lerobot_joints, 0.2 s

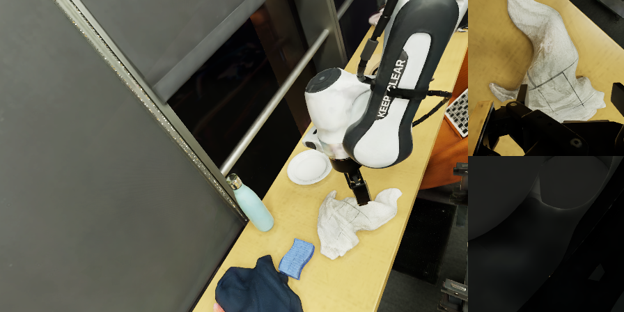R joints -19 41 12 -119 -20 158 -26, 560 -41 154, -1 1 -100, -57 82 1, 88. Camera 332 358 777, 67 -44 -60, -73 -51 -45
{"j1.pos": -19.1, "j2.pos": 40.6, "j3.pos": 12.5, "j4.pos": -119.1, "j5.pos": -20.3, "j6.pos": 157.9, "j7.pos": -25.7, "grip.pos": 100}

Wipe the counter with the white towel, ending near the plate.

{"j1.pos": -13.5, "j2.pos": 42.0, "j3.pos": 12.0, "j4.pos": -115.5, "j5.pos": -19.6, "j6.pos": 155.8, "j7.pos": -20.9, "grip.pos": 100}
